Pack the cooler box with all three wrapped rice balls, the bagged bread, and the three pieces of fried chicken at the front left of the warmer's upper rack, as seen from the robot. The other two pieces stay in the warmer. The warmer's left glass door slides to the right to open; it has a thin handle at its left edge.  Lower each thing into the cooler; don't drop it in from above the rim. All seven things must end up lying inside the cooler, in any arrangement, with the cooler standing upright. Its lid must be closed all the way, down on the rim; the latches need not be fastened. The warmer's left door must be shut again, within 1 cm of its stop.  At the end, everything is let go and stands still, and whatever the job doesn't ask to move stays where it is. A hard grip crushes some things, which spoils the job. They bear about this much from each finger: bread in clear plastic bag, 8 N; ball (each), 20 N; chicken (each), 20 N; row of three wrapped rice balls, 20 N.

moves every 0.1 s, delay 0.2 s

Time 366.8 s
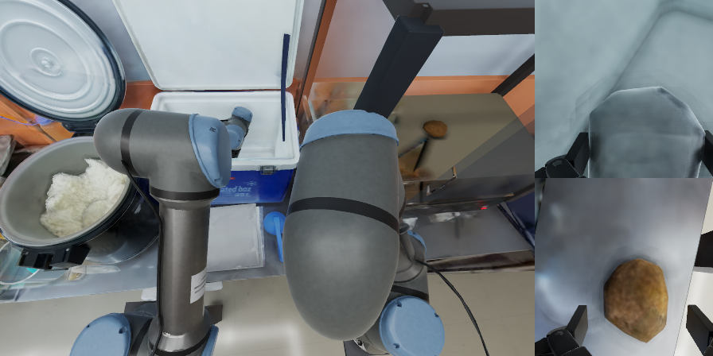C561 R550724285520598507530500405083 L461721364464583457443517580087

R500498500
hold
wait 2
R501497495498503500500
R503490484495508500500
R506480471491514501500
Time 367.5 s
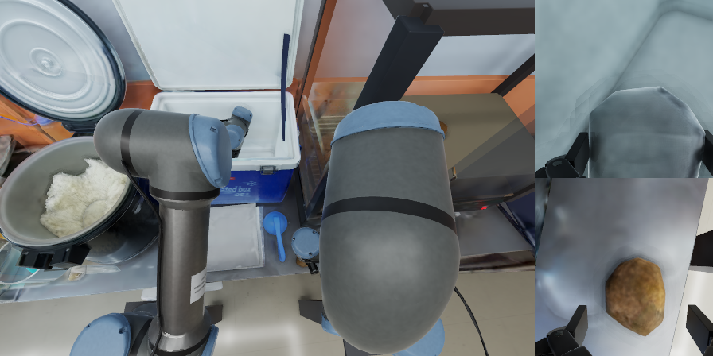C561 R550723284520598506530500405083 L461721364464583457443517580087

R510474462488517500500
R511475462488517500500
R509482472491513499500
R505491486496506500500
R502497496
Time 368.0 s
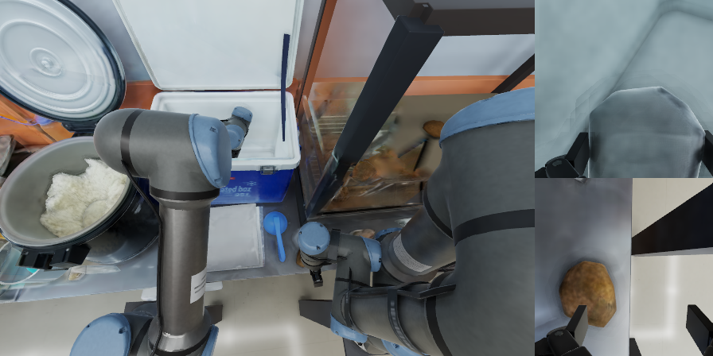C561 R554713270519597486507485401083 L461721364464583457443517580087

hold
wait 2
R503499504501503500500
R510497514503511500500
R521493526505521500500
R533489536508531500500
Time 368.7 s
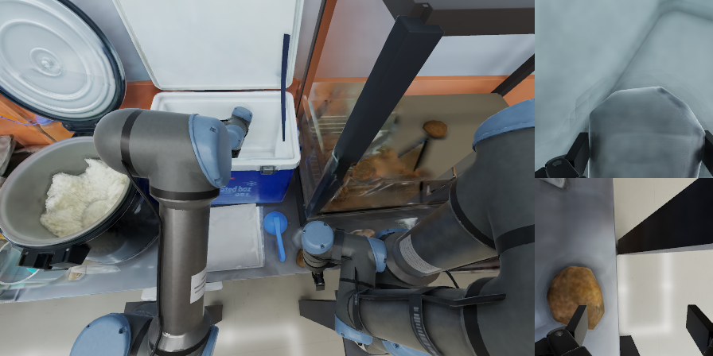C561 R555712271518597485502485401083 L461721364464583457443517580087

R544486540510537499500
R554485539511541498500
R560485532510541498500
R558486523509537498500
R549488514507530498500
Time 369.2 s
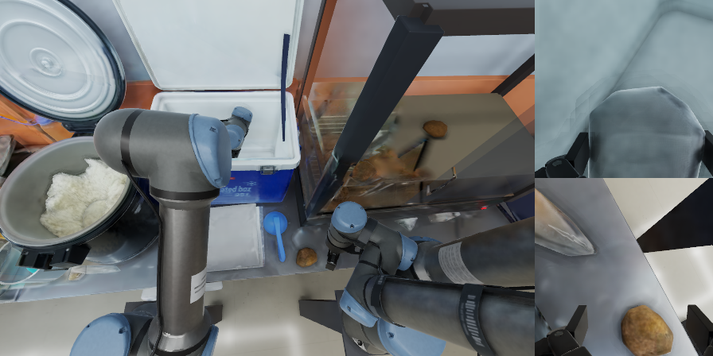C561 R576706287513599491449499414083 L461721364464583457443517580087

R533492508505519498500
R515496504502509499500
R504499501
hold
hold
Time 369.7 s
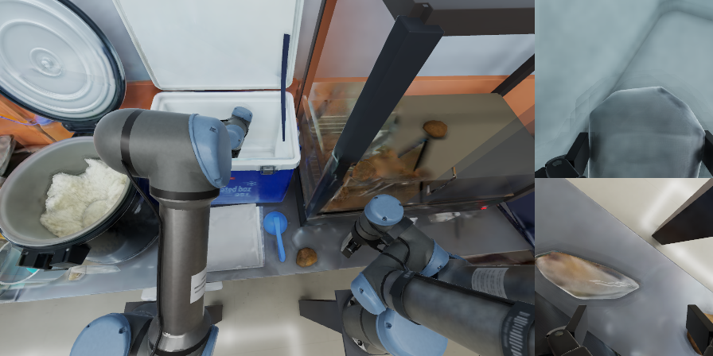C561 R590703290513599494427506432083 L461721364464583457443517580087

hold
R500498501500501501500
R501492504499503502500
R503483508499507503500
R506471511498510505500
R510460512498512506500
R516449511499514508500
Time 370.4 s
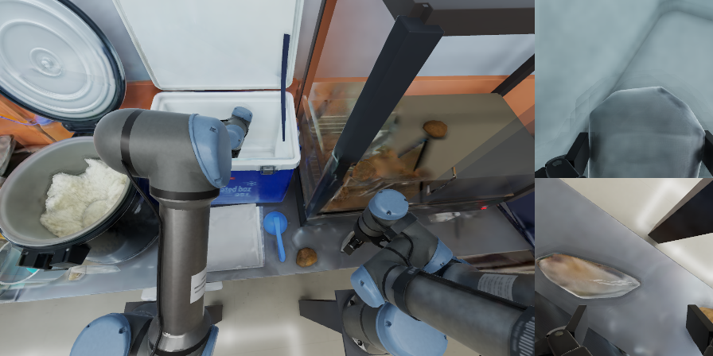C561 R591698292510599491422502437083 L461721364464583457443517580087

R521441506500515508500
R525436499500515509500
R526434491500514508500
R525436485501513508500
R521443481502512506500
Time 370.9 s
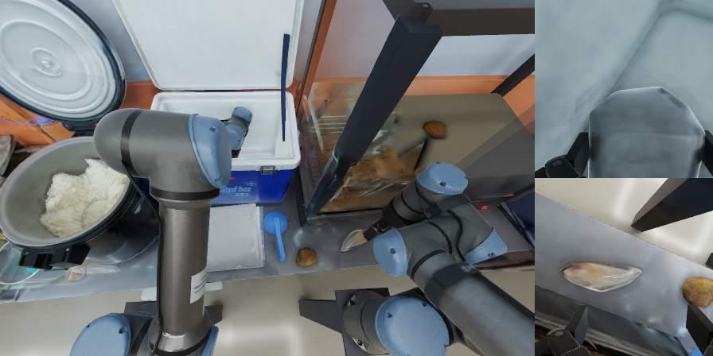C561 R600672293495599489411491456083 L461721364464583457443517580087

R516455482502509505500
R509472487501506503500
R504487494501502502500
R501496499
hold
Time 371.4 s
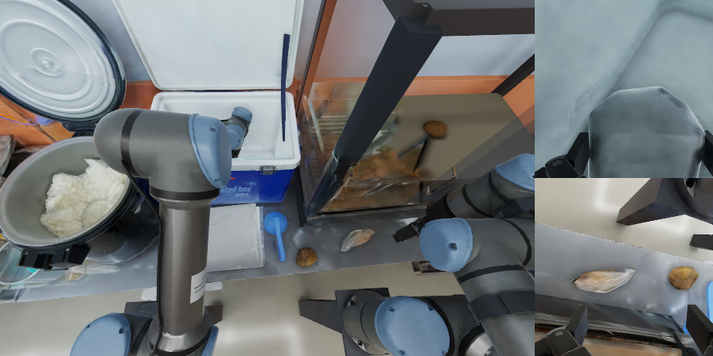C561 R607655286487599493407485468083 L461721364464583457443517580087

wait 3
R499499502499502500500
R497497506498505501500
R494493511496510502500
R492489518495515503500
R490487524493520503500
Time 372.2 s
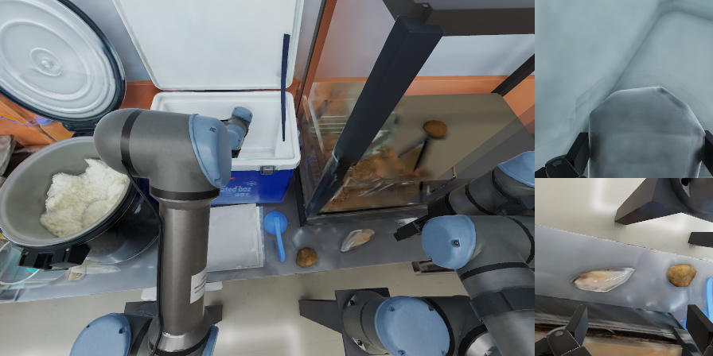C561 R606653288485599492405483473083 L461721364464583457443517580087

R488486530491524503500
R486486535488527504500
R485487540487529504500
R485489544485531504500
R485492546485531503500
